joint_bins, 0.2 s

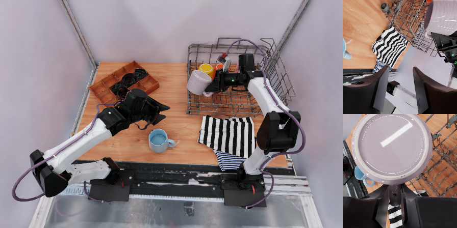R joints 6 97 84 -37 -53 -10, 381 -138 222, 31 84 -46, 69 -52 -50, 15. L joints -43 59 56 -33 -4 -92, 229 62 246, 63 -49 -60, 47 -38 80, 44. Camera -199 11 928, 52 3 -85, 4 -100 -1

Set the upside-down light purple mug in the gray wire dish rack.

123 149 160 89 131 75 0 120 150 143 102 120 115 123
